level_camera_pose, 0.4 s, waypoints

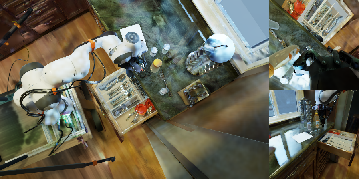R -18 1161 291, -1 99 -14, -96 3 29, 61. Camera 1247, 0 99 10, 100 0 0
R496790323499599486404503529061

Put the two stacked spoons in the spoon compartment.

R506796340510598480401510498057
